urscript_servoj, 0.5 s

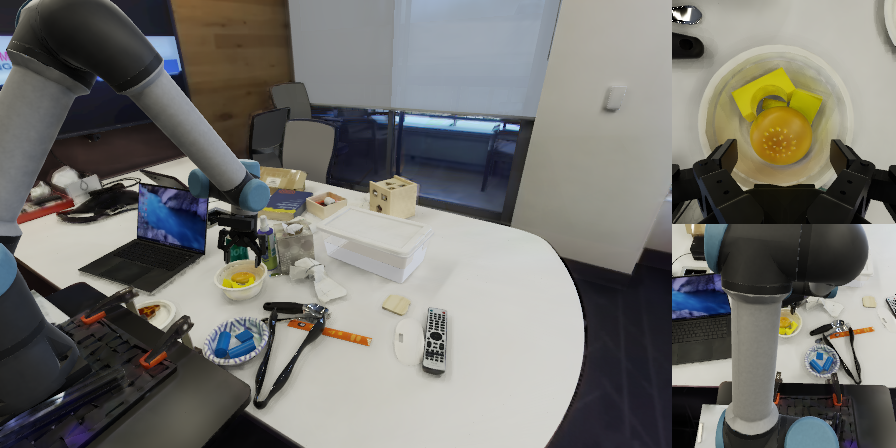R joints -188 -51 109 -134 -90 146, 524 63 84, -25 2 -97, -43 89 13, 81. Camera -52 -639 641, 75 48 -45, 52 -85 -4
servoj([-3.2752, -0.8873, 1.9036, -2.3366, -1.5789, 2.5471])
rq_move(11)

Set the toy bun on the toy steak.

servoj([-3.2795, -0.8470, 1.9116, -2.3819, -1.5777, 2.5475])
